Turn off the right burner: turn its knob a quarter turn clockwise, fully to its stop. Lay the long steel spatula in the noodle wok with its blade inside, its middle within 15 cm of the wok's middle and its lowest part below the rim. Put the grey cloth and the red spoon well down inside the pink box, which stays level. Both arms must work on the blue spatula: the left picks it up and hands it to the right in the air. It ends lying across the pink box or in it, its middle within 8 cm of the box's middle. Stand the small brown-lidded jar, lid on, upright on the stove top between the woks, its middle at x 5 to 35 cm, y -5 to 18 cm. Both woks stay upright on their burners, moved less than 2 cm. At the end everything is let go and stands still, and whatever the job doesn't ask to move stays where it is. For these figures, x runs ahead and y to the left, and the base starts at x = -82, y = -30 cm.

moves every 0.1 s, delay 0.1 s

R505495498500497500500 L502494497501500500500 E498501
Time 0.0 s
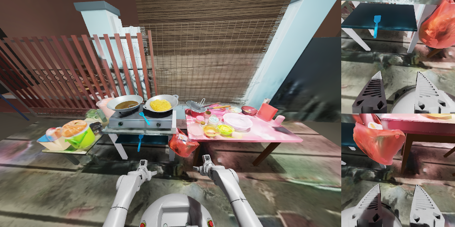C536 R561714349500586551600498503119e555610230 L451717342500587549600499503119e441609224 E500536

R509490496499493499500 L504488494503500500500
R521479488498485498486 L509475485505499500483
R530469483497479497486 L513463479508499501483
R542463480497475495481 L516456473509499501479
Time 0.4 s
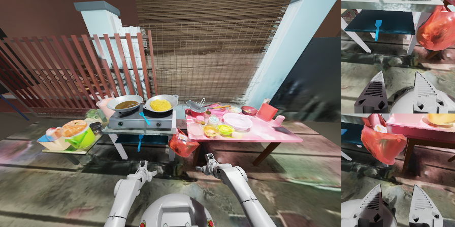C536 R566707347493586550598498518108e567609228 L454709339499584554600499503105e443608216 E500536

R545459479497473494487 L516454469509498500487
R549458478497472494481 L516452469510498500479
R546458479497471494488 L516452469510499500486
R546458479497471494482 L515452468510499501479
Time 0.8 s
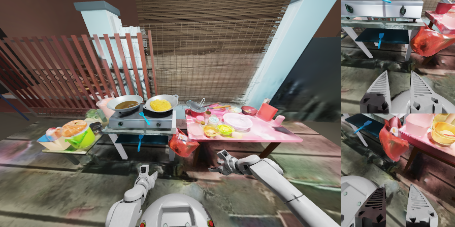C536 R583690340480589541584494553081e599600225 L462689329498576565600499504074e447599195 E500536

R543459478497471495487 L515452468510498501486
R543461476496471495481 L515452469510498500479
R541462474496471495488 L514452469509499500486
R540462475496471495482 L512459473508499501484
